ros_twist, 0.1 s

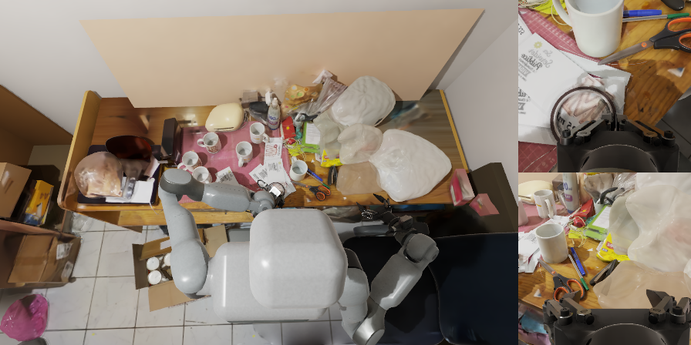R 300 -448 176, 74 32 -59, 41 -91 2, 89. L 362 -87 27, 36 -36 -86, -71 -71 0, 7. Camera 14 16 1320, 35 1 -94, -2 -100 -2

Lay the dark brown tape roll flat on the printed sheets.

right_twist: {linear: {x: 0.000, y: 0.000, z: 0.000}, angular: {x: 0.00, y: 0.00, z: 0.00}}
right_gripper: {position: 0.089}
left_twist: {linear: {x: 0.010, y: -0.024, z: -0.008}, angular: {x: 0.02, y: 0.00, z: 0.05}}
left_gripper: {position: 0.000}
